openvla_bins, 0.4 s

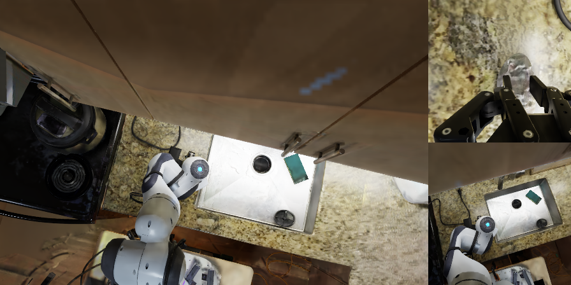R -130 107 1589, -23 5 97, 30 -94 12, 24. Camera 1761, 0 -18 -98

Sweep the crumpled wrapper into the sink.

168 140 126 124 134 128 77
